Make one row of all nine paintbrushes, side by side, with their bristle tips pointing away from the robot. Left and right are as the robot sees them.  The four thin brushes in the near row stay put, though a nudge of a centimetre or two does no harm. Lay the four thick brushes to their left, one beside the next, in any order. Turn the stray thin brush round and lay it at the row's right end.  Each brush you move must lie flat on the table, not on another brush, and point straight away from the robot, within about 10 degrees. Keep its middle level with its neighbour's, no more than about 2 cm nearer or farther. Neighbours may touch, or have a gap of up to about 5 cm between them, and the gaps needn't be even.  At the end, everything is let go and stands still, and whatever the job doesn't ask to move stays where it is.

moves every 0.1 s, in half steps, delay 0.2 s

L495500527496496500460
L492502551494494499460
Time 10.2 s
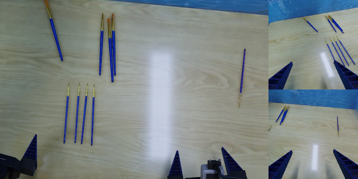C581 R535715245495558581600498508104e542652126 L426715256520557580596502474103e400655141

L498500593492488497460
L502512615486482498460
L514510625486478498468e525600652
L517516617483476496484e518574659
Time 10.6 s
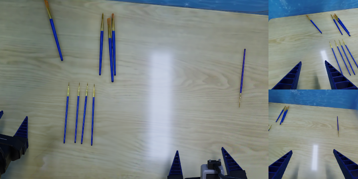C581 R535715245495558581600498508104e542652126 L425718269515563576598500481052e403666152

L523518606484478498500
L522518598486478500500
L524520592486478500500e524514628
L521522586488478500500e510500626
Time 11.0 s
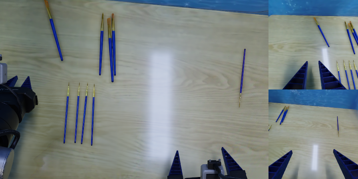C581 R535715245495558581600498508104e542652126 L428721291503572570600497498028e410681182

L522520582488482501500
L526524577488482501500
L526526577490482501500
L527530573490482501500e517466603
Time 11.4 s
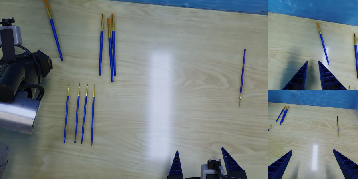C581 R535715245495558581600498508104e542652126 L433726308493578562599497514028e416682206

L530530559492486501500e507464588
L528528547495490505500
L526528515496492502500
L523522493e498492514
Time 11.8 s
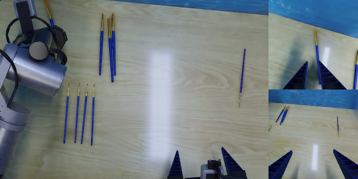C581 R535715245495558581600498508104e542652126 L438731322486581557596499526028e421676224

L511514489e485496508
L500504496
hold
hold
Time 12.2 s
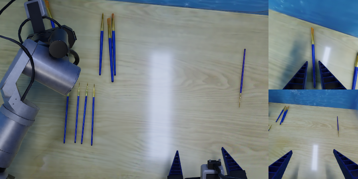C581 R535715245495558581600498508104e542652126 L442735322484582555596500529028e423674228

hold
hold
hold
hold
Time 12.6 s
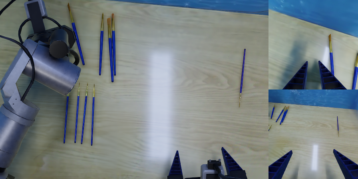C581 R535715245495558581600498508104e542652126 L442735322484582555596500529028e423674228

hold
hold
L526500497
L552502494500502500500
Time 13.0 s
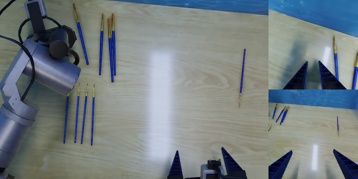C581 R535715245495558581600498508104e542652126 L442735322484582555596500529028e423674228

L582516494498508500500
L588528497498508500500e534476530
L563536504e521472536
L522540513
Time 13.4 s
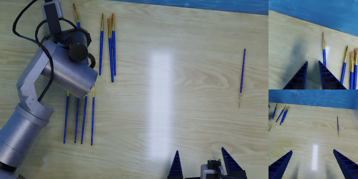C581 R535715245495558581600498508104e542652126 L454737321486582555596499527028e428672229

L499532510500500504487
L500522504500502502487
L500510502500502500478e490488517
L500506500498500500484e484486520
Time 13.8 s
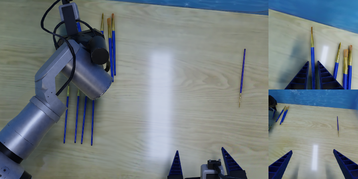C581 R535715245495558581600498508104e542652126 L460743323486582556597500525020e432668235

L495470493499500504493
L494436485498500502494
L501452494502502498494
L502486500e484498504
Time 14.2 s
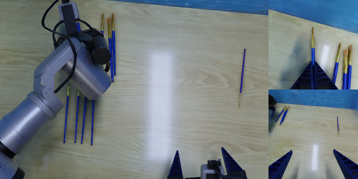C581 R535715245495558581600498508104e542652126 L459740322485582555597501525008e429667237

L498506496e493496505
hold
hold
hold
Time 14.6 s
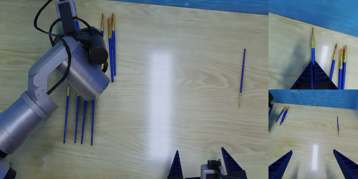C581 R535715245495558581600498508104e542652126 L459736322486582555597500525008e425667237

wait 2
L491490473500504500494
L483480444500508500494
L474484403500518500494
L470488377500526500494e390534423
L464500359498528500494e384524410
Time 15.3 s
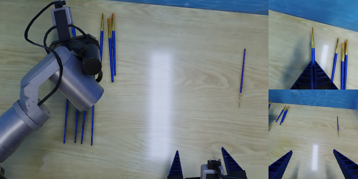C581 R535715245495558581600498508104e542652126 L457733314488582556598500520008e417671231

L468504359500530498494
L467520363500528498494
L467532369498526500494
L478544404498516500494
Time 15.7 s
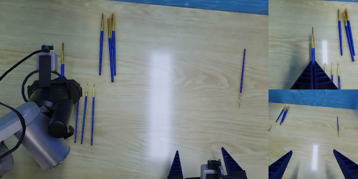C581 R535715245495558581600498508104e542652126 L449733288499582558600500501008e396675214

L486548437498506500494e480500438
L492538469e499504462
L496530482
L500514496500500500514
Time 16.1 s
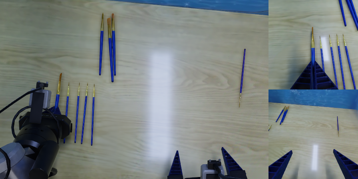C581 R535715245495558581600498508104e542652126 L445741271505582557600500491007e386674200

L500508496500500500512
L500502498500500500509
L500502496
L500502496
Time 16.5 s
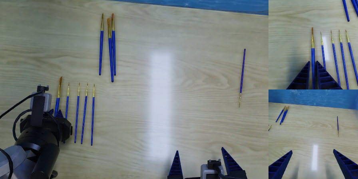C581 R535715245495558581600498508104e542652126 L444744270505582558600500491018e387674198

L500502496
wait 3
L505476507
L510452515
L535436558
L557440586502498498500
L570454608504496498500
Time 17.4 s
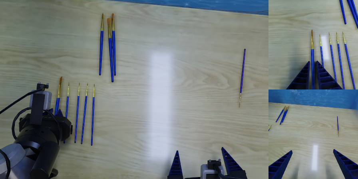C581 R535715245495558581600498508104e542652126 L446739272504583556600501491018e389675202

L570472610502496500500
L570490610502496502500e597496581
L570496612502496502500e597484579
L558508596
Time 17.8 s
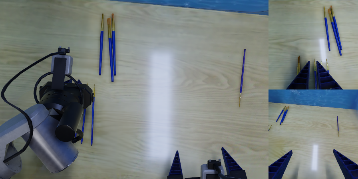C581 R535715245495558581600498508104e542652126 L460731291504582557600499493018e403676218

L549510583500496500500
L531516555
L521512536
L506508515e505484524
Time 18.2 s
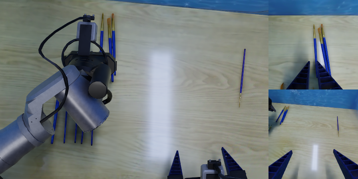C581 R535715245495558581600498508104e542652126 L472733309503582557600500496018e419672230

L503500508e496488519
L499496506
L502496504
L502496504
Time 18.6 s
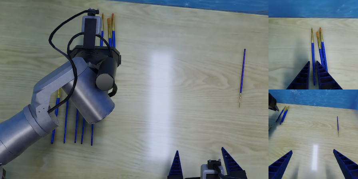C581 R535715245495558581600498508104e542652126 L474735312502582557600500496018e421670234

L500496504
hold
hold
L501518510
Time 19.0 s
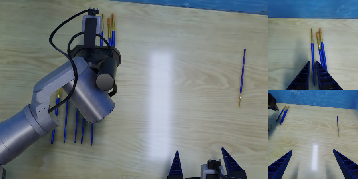C581 R535715245495558581600498508104e542652126 L474735312502582557600500496018e422670234

L500536520
L498542518
L496536517
L500524512e506484519
L499516506e500484520
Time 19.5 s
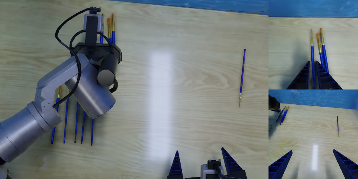C581 R535715245495558581600498508104e542652126 L474741315503582557600499496018e424669235

L497506506502500504482
L498504502500500502482
L497468494500500500493
L493434489500500500494
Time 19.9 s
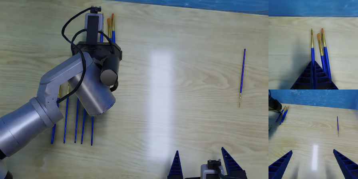C581 R535715245495558581600498508104e542652126 L474744317502582557600500497008e425666238

L499450494502500498494e469490512
L504484498500502498494e485490510
hold
hold
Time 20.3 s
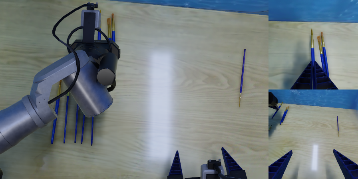C581 R535715245495558581600498508104e542652126 L473735316502582557600500497007e421666239

hold
hold
L486492482
L471482463
L447488430
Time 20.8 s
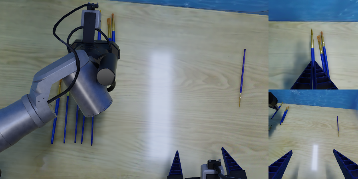C581 R535715245495558581600498508104e542652126 L473735315502582557600500496007e418666239

L434488409500504500494
L425498397
L427500398500506498494
L427510396
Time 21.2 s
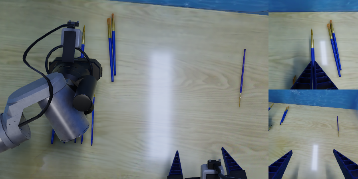C581 R535715245495558581600498508104e542652126 L461732301502582557600501495007e403668231

L424516395500504498494
L433528402e428494406
L436540411498504500494e442492408
L458542439
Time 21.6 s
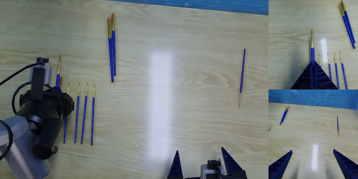C581 R535715245495558581600498508104e542652126 L445734282504581558600500492007e384668216

L473542463
L488532483
L491526489
L496512497500498500514
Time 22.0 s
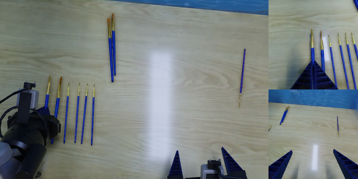C581 R535715245495558581600498508104e542652126 L438741271506582558600500491007e377667204

L498508496498498500512
L500504498498500500509
hold
hold
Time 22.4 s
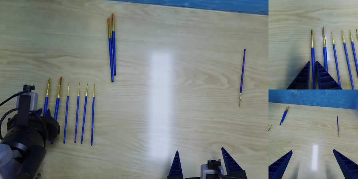C581 R535715245495558581600498508104e542652126 L437743271505582557600500491018e377668203

hold
L506478503
L515454506
L553438524498496498500
L583440534492492499500
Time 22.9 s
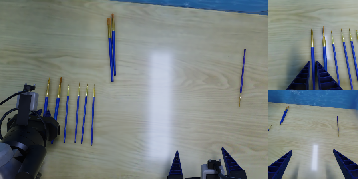C581 R535715245495558581600498508104e542652126 L437741270505582556600500491018e379668205

L611452547492490499500
L611472551490488501500e636534570
L615490548488488500500e639518563
L611500549486488500500
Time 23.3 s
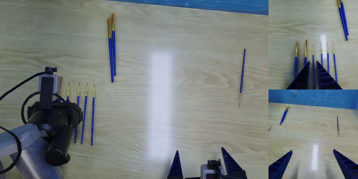C581 R535715245495558581600498508104e542652126 L455731277501586552600500498018e395673217

L592508541488490501500
L577512537492492501500
L549518522494494501500
L530516514e522476533
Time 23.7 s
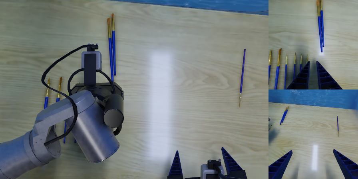C581 R535715245495558581600498508104e542652126 L476731286498590544600500505018e420673228

L509512507e501482526
L501500508
hold
hold
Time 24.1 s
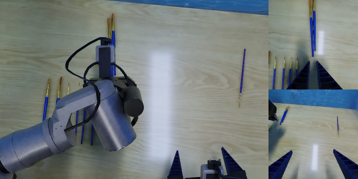C581 R535715245495558581600498508104e542652126 L482734289497591542600500507018e426670233

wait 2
L499520506
L498540512
L496544513500498500500
L497540510e502490514
L499528506e498486518
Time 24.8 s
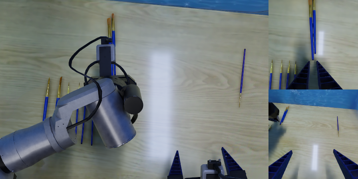C581 R535715245495558581600498508104e542652126 L482738291497590543600500507018e427670233

L495514509
L498506502500500500482
L498504500500500500482
L494468497500500500493e482484520
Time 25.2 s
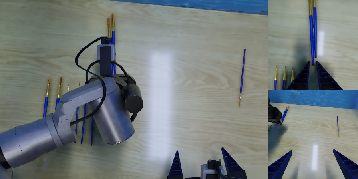C581 R535715245495558581600498508104e542652126 L482743292497590543600500507013e426668236

L487434496e469478530
L498446502
L506482499
hold
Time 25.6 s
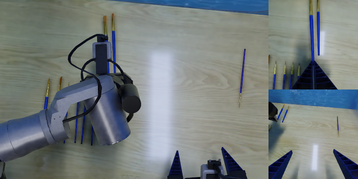C581 R535715245495558581600498508104e542652126 L480736291496590542600501507005e423666238

hold
R512506515492512517460 L478492483
R522510532486526532460 L455484465498502500496
R534506548483538542460 L426486439498506500496
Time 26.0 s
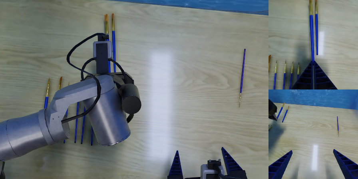C581 R535716245494559581600501506097e542653127 L480735291497590543600500507005e421666238

R534508550480546551460 L407488421500510498496
R536508548478550551469 L394496412500512498496
R534510544478552549485e525556584 L398498412500512498496
R533510542478554547500e531546585 L398504410500512500496
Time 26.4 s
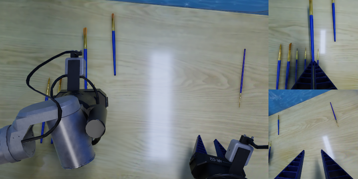C581 R541719253495569572591533475037e543665139 L463732279498591542600500503005e402667232

R531510540477554545500 L398510410500512500496
R527508541477558543500 L403524413498510498496
R527510539477558541500e519526586 L405534417498510498496
R527510537479560539500e528516579 L430540440
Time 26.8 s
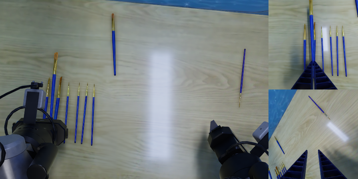C581 R547721261496579561556552436028e545675156 L441734262502590543600500495005e378662219

R530512532476562535500 L456544457
R525510535476564535500 L480534482
R523510537478566533500e512504579 L487526490
R525510535477568529500e521496570 L498512500500500500514e504510487
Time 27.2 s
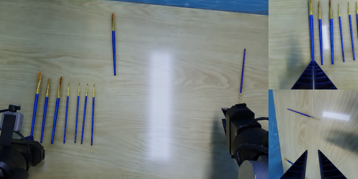C581 R552724267497588547505547412028e547679174 L429741252504590543600499491005e367655208

R526512531477566527500 L500506498500500500514e505508489
R525512535479568525500 L500502500500498500511
R523512535479570523500
R521512536478570519500e515480571
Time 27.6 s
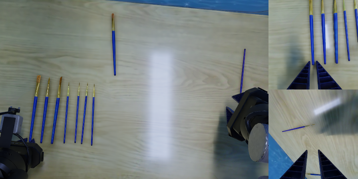C581 R558726274498594533451528417028e548679190 L428743251504591542600500491017e367656206

R523514535478570517500e525474567
R529516535477570513500
R527516539477572511500
R526518543479572509500
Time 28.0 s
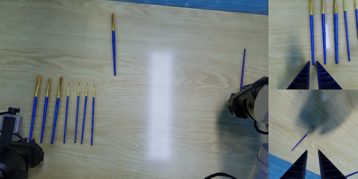C581 R563729281500598519413509452028e549675205 L428744251504591542600500491018e367656206

R526520543479570507500e514446583
R521520536484554504500e518450564
R521518526488538500500
R507514511492518501500
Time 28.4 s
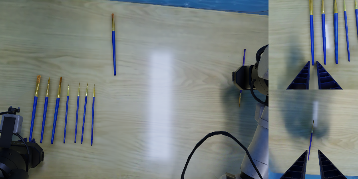C581 R569733290500600504400500502028e549667221 L428744251504591542600500491018e367656206

R502502504
hold
hold
hold
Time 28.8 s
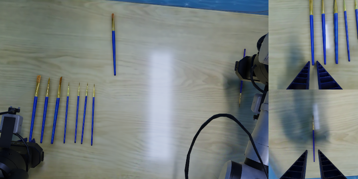C581 R570735292500600500401500514028e550662226 L428744251504591542600500492018e367656206

R498520500 L507478507
R496540500 L516456516
R496546497 L551444550506500499509
R494540497 L573446571508498499509
R496526499500500500484 L590458588510496497506
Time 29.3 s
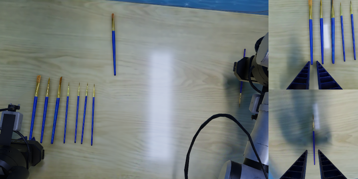C581 R571740292500600500401500514028e550662227 L430739253503591542600501493020e369657209

R496516499500500500484 L586472592510496499500
R498510500500500500479 L588482592510494501500e599544552
R498508498500500500487 L588488594510494501500e605536547
R498504498 L588496592510492501500
